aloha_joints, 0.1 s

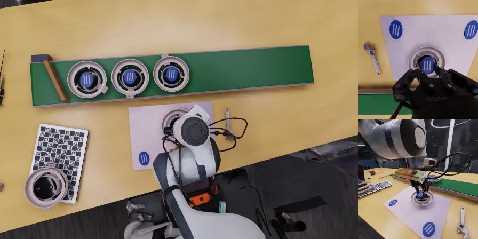R joints 0 -1 11 -144 -1 145 11, 461 86 71, 2 -1 -100, 1 100 -1, 44. Camera 459 171 893, 5 -10 -99, -8 -99 9
[-0.001, -0.018, 0.188, -2.511, -0.016, 2.527, 0.195, 0.51]

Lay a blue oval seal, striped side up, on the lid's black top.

[-0.002, 0.069, 0.184, -2.443, -0.030, 2.520, 0.184, 0.05]
